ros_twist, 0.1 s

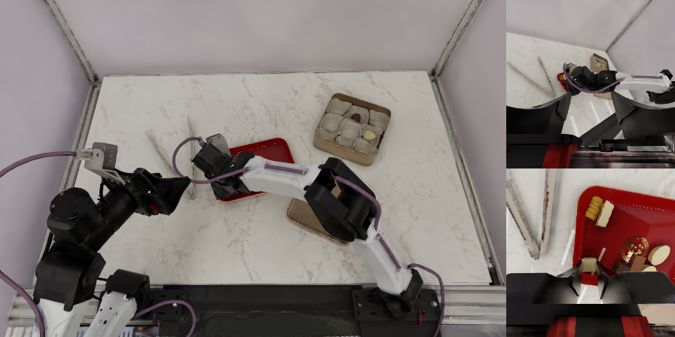R 311 110 21, 51 22 -83, 41 -91 1, 27. L 183 194 312, 85 -51 -13, -38 -78 50, 87. Camera -169 7 955, 50 3 -86, 0 -100 -3

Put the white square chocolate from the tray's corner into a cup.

right_twist: {linear: {x: 0.015, y: 0.016, z: 0.207}, angular: {x: 0.37, y: -0.26, z: 0.00}}
right_gripper: {position: 0.012}
left_twist: {linear: {x: 0.000, y: 0.000, z: 0.000}, angular: {x: 0.00, y: 0.00, z: 0.00}}
left_gripper: {position: 0.087}
